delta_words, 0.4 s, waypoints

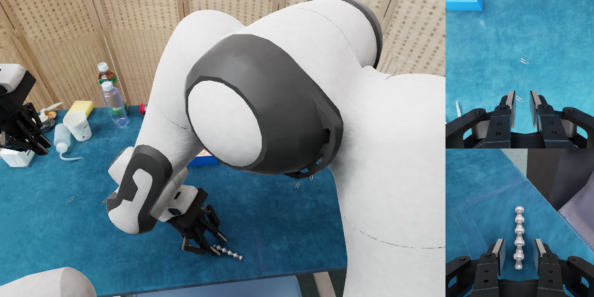R -25 703 298, 64 71 -30, -42 0 -91, 31. L -430 476 441, 22 98 3, 10 0 -99, 16. Camera 728, -1 74 67, 100 1 0

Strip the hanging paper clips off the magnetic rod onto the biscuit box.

R right 1 up 25 away 1 tipaway 0 open 14 L right 0 tipaway 0 close 1
